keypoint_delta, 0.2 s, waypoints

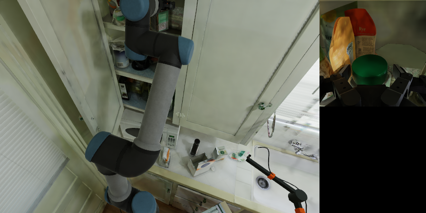R 2 262 780, 25 30 92, 96 0 -27, 78. Camera 1322, 0 76 65, 100 -1 0

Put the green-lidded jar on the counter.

R501501504540500490461500511
